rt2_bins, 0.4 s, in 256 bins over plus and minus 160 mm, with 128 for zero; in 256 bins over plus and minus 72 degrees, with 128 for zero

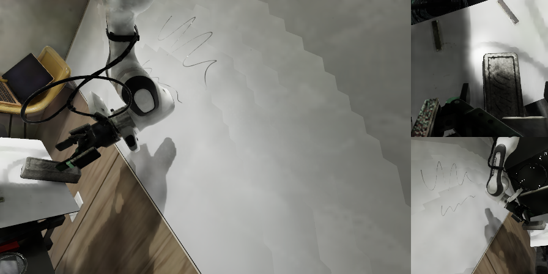R 373 24 108, -60 13 -79, 24 97 -3, 88. Camera 138 -462 499, 83 49 -25, 54 -65 54

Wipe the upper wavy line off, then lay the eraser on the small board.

0 127 128 113 128 130 128 0
